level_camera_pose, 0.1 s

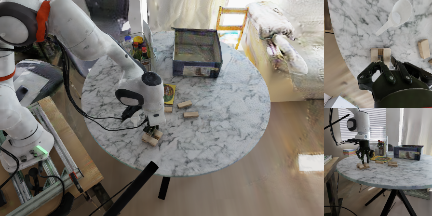R -33 903 546, 0 100 0, 52 0 86, 35. Camera 942, 0 80 60, 100 0 0
R492726387500600500552500586035

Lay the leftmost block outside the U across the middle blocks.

R492725387500600500552500586035
